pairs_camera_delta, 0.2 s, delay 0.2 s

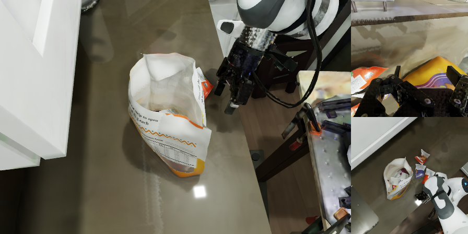R 123 -35 641, -31 79 53, 17 59 -79, 88. Camera 630, 0 -45 -89

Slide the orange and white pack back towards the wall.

position x=-22 y=+27 z=+11 rotation rx=+0.4 ry=-2.4 rz=+1.2
